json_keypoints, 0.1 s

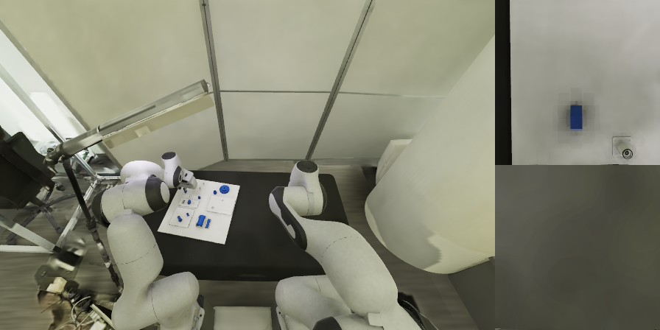R 332 -240 307, 1 0 -100, 2 -100 0, 78. L 610 342 80, 0 0 -100, -22 -97 0, 22. Camera -121 -32 1116, 66 -2 -75, -3 -100 0
{"right": {"points": [330.3, -239.6, 426.6, 330.9, -190.8, 306.6, 332.7, -288.5, 306.7]}, "left": {"points": [610.2, 342.4, 199.7, 605.2, 322.1, 79.7, 614.6, 362.8, 79.7]}}

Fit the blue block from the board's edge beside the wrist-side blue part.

{"right": {"points": [330.3, -239.6, 426.6, 330.9, -190.7, 306.6, 332.7, -288.7, 306.6]}, "left": {"points": [626.4, 339.1, 172.9, 621.4, 318.9, 52.9, 630.4, 359.4, 52.9]}}
